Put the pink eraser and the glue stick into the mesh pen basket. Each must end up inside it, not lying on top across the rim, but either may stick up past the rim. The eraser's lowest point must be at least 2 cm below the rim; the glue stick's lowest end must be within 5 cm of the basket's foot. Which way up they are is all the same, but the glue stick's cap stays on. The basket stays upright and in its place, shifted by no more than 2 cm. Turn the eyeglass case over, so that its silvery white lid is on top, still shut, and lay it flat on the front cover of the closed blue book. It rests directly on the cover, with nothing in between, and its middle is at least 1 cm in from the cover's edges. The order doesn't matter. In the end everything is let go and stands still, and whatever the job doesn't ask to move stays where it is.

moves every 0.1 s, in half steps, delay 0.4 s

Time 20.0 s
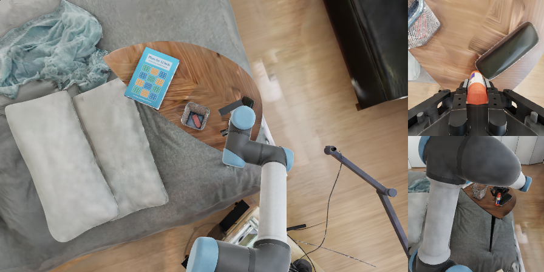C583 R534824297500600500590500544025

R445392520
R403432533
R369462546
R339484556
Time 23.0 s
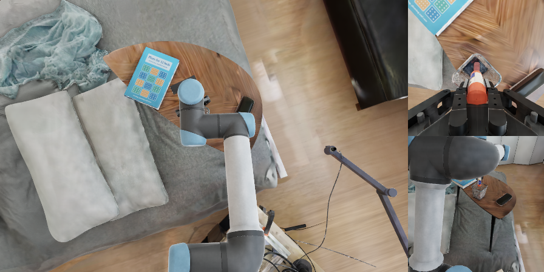C583 R493808312500600500590500544025

R503552499500502500514
R503534499500502500513
R503520499500502500513
R503510499500500500513
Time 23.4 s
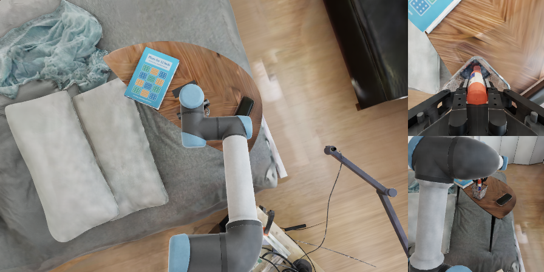C583 R493820312500600500590500544025

R502506501500500500511
hold
hold
hold
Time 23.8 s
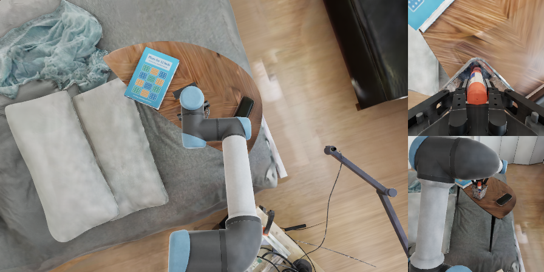C583 R493824312500600500590500544038

hold
hold
hold
hold
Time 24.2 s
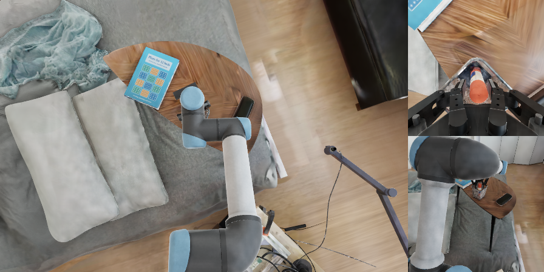C583 R493825312500600500590500544038

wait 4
R498486499
R498474499
R500442500
R500410500
R513398501504510500500
R525394501506520500500
R555416502513544501514
R583438502517562500514
R611460502522584500527
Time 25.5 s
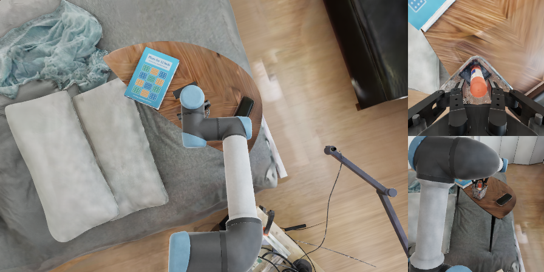C583 R493820312500600499590500544038

R632476502526600499527
R649488502528608500530
R661496500528614500527
R662516498525600501520
